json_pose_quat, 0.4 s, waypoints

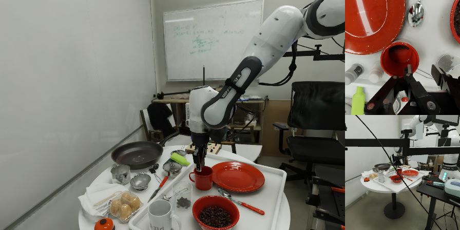R 623 20 134, 0 0 -100, -8 100 0, 43. Camera 318 734 583, 50 -82 -27, -86 -51 -5
{"arm": {"position": [0.623, 0.020, 0.134], "rotation": [0.000, -0.038, 0.999, 0.001], "gripper": 0.043}}

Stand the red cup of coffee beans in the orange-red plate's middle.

{"arm": {"position": [0.625, 0.021, 0.070], "rotation": [0.000, -0.038, 0.999, 0.002]}}
